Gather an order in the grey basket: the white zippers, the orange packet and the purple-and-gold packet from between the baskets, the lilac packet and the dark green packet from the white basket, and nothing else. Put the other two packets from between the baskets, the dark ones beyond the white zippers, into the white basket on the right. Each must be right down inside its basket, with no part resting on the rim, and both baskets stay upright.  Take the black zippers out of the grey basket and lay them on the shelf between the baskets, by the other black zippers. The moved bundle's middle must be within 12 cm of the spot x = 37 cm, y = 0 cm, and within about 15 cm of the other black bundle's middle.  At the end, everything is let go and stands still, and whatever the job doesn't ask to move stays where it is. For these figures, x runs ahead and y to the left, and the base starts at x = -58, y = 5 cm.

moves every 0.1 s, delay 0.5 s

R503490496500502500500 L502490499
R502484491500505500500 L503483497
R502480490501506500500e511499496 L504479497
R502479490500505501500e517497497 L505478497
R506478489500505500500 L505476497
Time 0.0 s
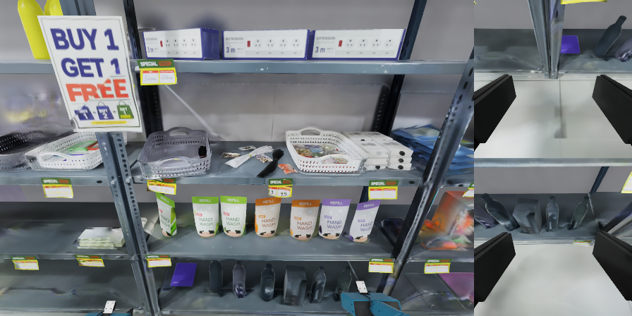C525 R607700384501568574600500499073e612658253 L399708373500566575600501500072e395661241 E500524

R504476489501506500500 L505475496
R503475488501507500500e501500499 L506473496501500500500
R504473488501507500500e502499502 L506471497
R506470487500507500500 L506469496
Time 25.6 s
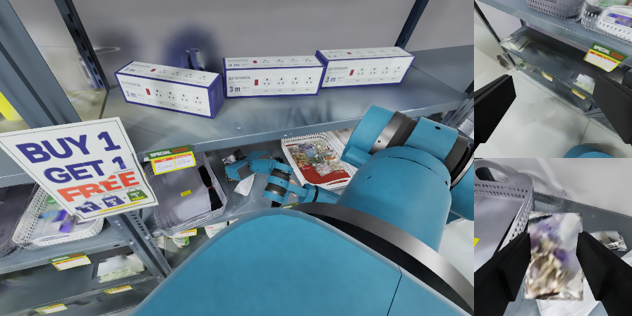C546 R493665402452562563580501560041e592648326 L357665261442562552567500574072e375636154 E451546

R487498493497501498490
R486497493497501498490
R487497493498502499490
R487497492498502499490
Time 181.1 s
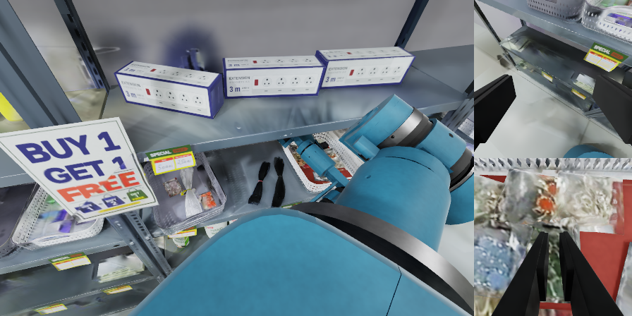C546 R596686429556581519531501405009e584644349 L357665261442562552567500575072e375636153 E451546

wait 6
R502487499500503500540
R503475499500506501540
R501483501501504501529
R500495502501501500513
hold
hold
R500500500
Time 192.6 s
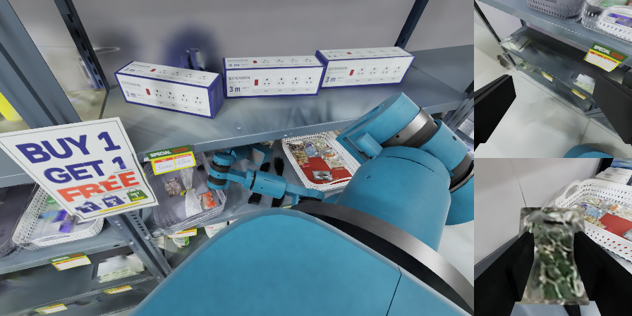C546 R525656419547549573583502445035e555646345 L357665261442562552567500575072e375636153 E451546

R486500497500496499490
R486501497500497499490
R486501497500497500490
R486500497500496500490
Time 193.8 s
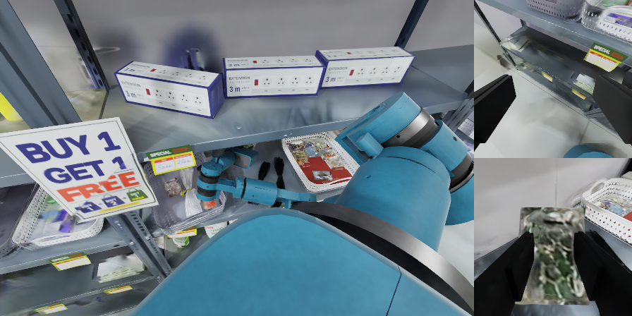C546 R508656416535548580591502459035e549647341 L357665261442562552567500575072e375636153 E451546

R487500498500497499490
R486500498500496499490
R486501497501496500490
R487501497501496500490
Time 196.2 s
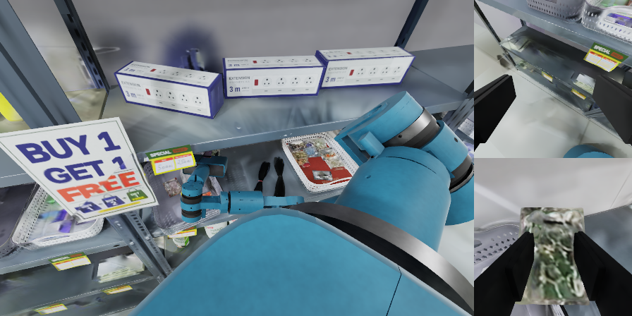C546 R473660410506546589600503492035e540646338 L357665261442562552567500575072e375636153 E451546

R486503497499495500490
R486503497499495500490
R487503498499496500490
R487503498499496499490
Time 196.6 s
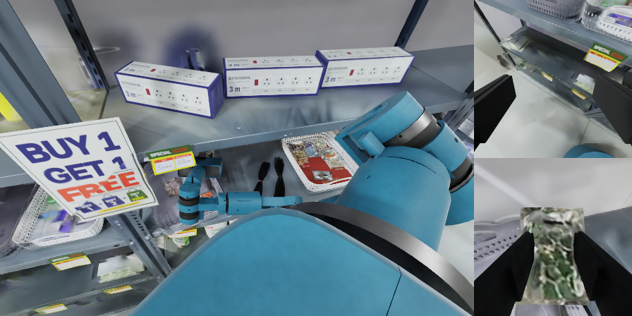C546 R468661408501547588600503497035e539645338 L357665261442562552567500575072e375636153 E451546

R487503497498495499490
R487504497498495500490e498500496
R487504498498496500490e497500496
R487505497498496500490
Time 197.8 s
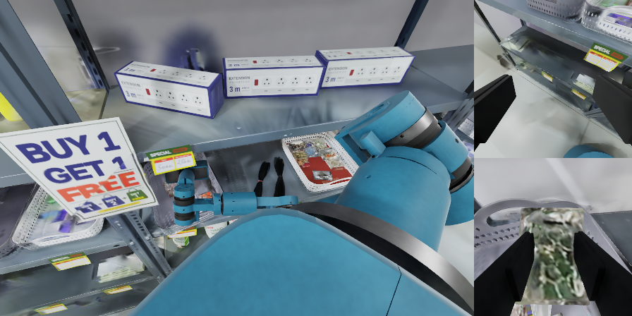C546 R450666405482553583598503519035e536644338 L357665261442562552567500575072e375636153 E451546

R489507499496495499490
R489507499496495499490
R489507499496495499490
R489507498496495498490
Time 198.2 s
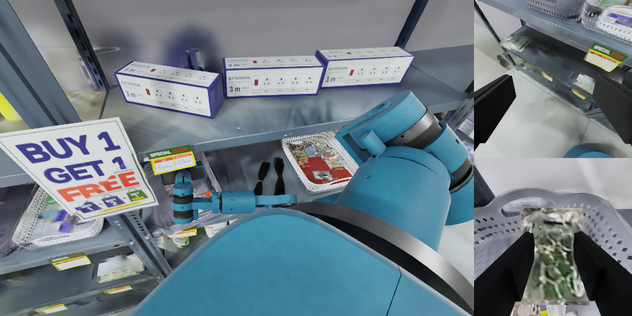C546 R444669403476557579596503527035e535644339 L357665261442562552567500575072e375636153 E451546

R489508499496494498490
R489509499495494498490
R490509500495495498490
R490508499496495498490
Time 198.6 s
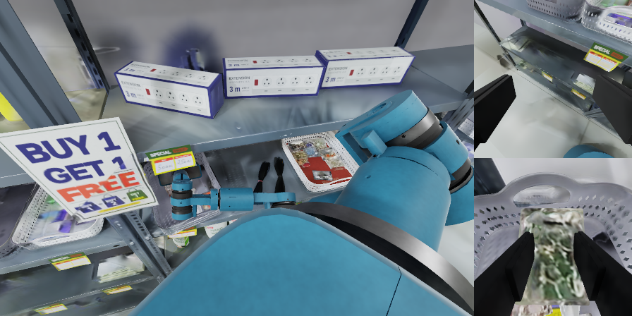C546 R439672403471562573594504534035e533643341 L357665261442562552567500575072e375636153 E451546

R491509499495495498490
R491510500494494497490
R491510500494494497490
R491509500495495497490
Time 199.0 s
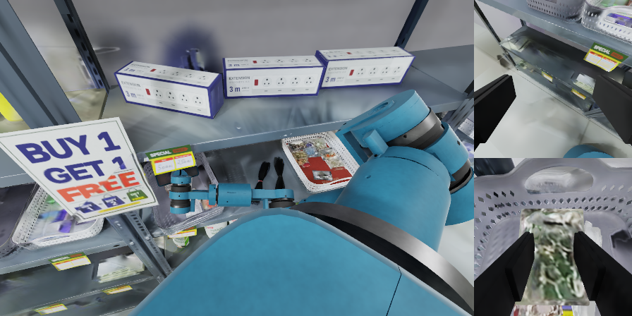C546 R434676402467568566591504542035e532641343 L357665261442562552567500575072e375636153 E451546

R493508500496496497490
R494508500496496498490
R497504501497497499518
R500500501499499500518
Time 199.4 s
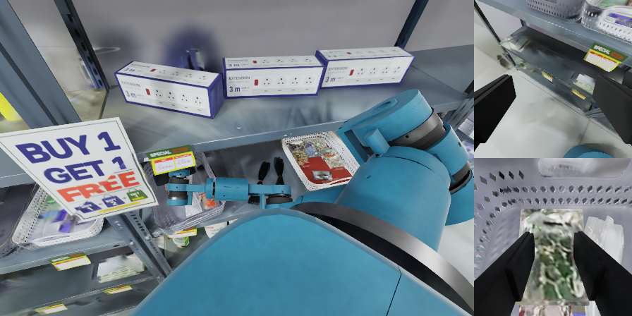C546 R430681401465574557587504549035e530639345 L357665261442562552567500575072e375636153 E451546

R500499500500500500512
hold
hold
hold
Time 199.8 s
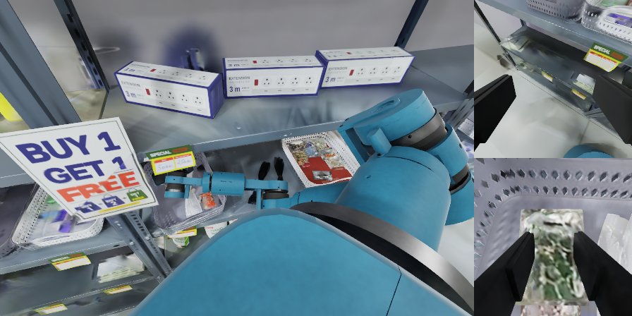C546 R428684401464579550584504554040e528638347 L357665261442562552567500575072e375636153 E451546

R506493497505500502500
R511485493510501504500
R522479485510500505500
R529472480509500505500
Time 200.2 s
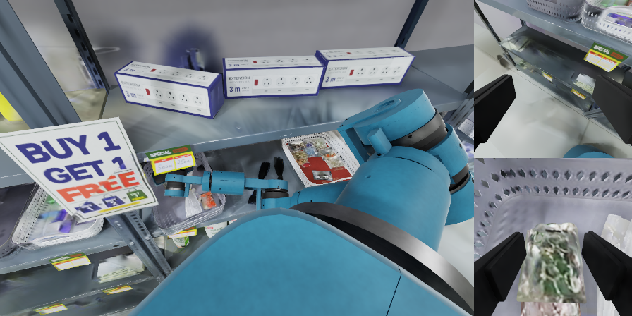C546 R428684401464579550584504554052e530638347 L357665261442562552567500575072e375636153 E451546

R519484488505500502500
R505497496
hold
hold
hold
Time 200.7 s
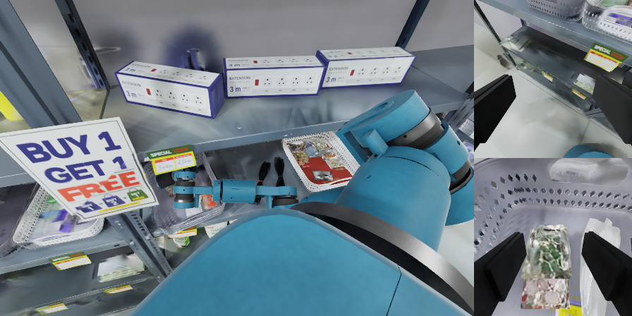C546 R434675397460569560584502554052e536642344 L357665261442562552567500575072e375636154 E451546

R514487492503500502500
R528474483506501504500
R533472478507500504500
R533472478507500504500
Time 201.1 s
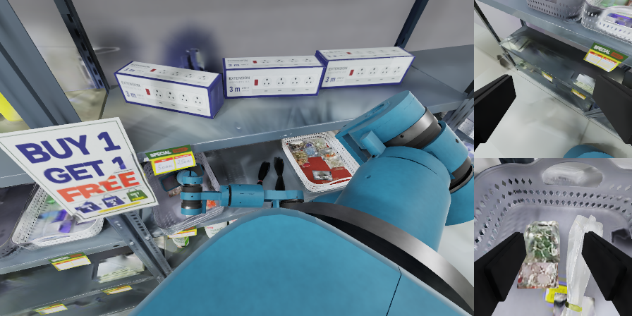C546 R437673395459567562584501554052e542645342 L357665261442562552567500575072e375636153 E451546

R534472479508500505500
R533471478508500505500
R525480483506500504500
R516487489504500503500e515504486
R508494495e506503490
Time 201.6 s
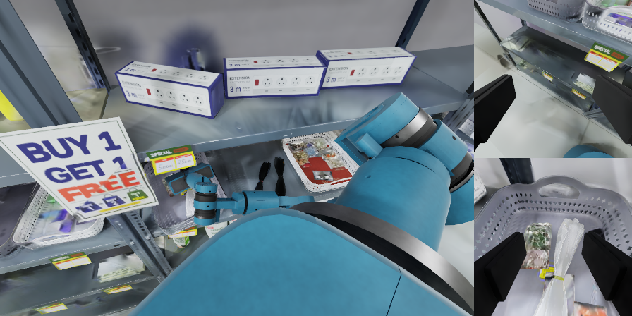C546 R450661388456558569584501553052e552648338 L357665261442562552567500575072e375636153 E451546

R502499498
hold
hold
hold
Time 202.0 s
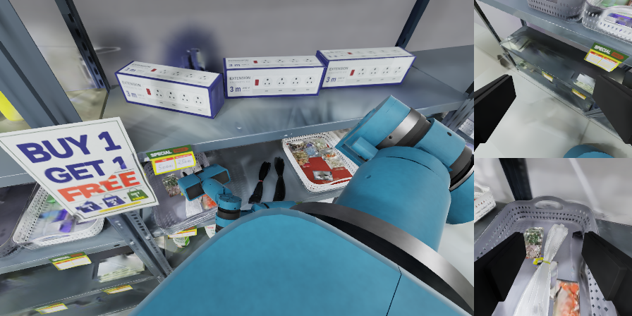C546 R461651381453547574585501553052e561650334 L357665261442562552567500575072e375636153 E451546

hold
hold
hold
hold
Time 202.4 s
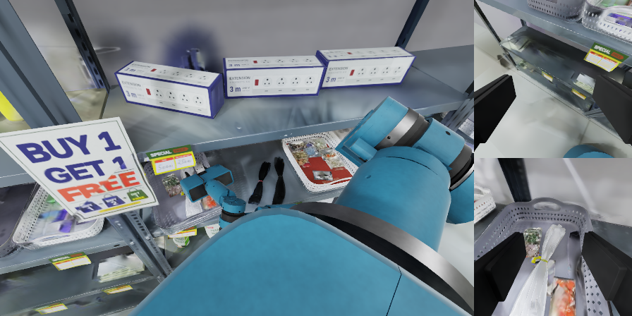C546 R461651380453547574585501553052e563650332 L357665261442562552567500575072e375636153 E451546

hold
hold
hold
hold
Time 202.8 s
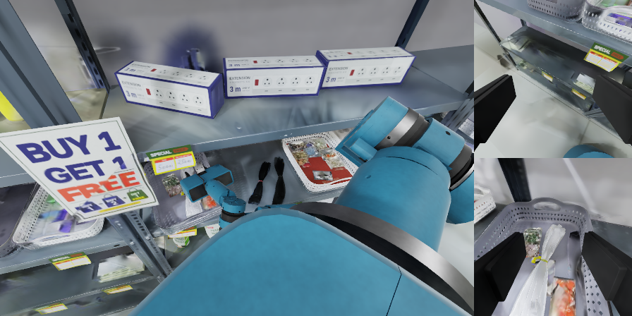C546 R461651380453547574585501553052e563650332 L357665261442562552567500575072e375636153 E451546

hold
hold
hold
hold
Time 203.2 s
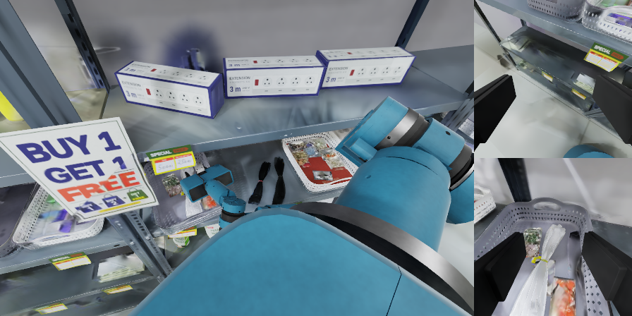C546 R461651380453547574585501553052e563650332 L357665261442562552567500575072e375636153 E451546

done
